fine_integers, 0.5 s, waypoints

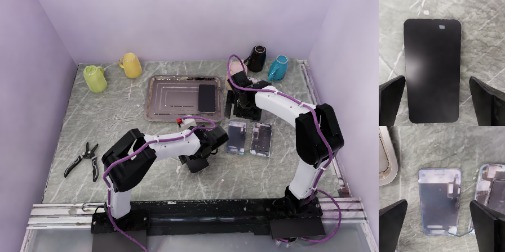R 358 -171 81, 41 -10 -91, -24 -97 0, 84. L 245 33 42, 58 21 -79, 41 -91 5, 85. Camera -187 61 965, 51 -2 -86, -7 -100 -2
35773,-17055,8078,29941,-3724,6620,8396,24483,3267,4178,-28240,-6322,-9848,8503

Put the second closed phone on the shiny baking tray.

35775,-17054,8080,29942,-3724,6620,8535,24320,3654,2564,-27915,-6009,-9605,8540
